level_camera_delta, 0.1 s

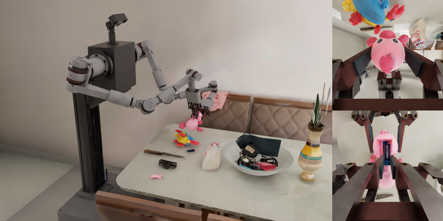R 190 723 1907, 17 94 30, 87 0 -49, 13. L 201 754 1937, -46 29 -84, 87 0 -49, 64. Camera 926, 0 34 94, 100 0 0

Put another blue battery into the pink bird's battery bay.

R500500500500500500497 L500500500500500500458
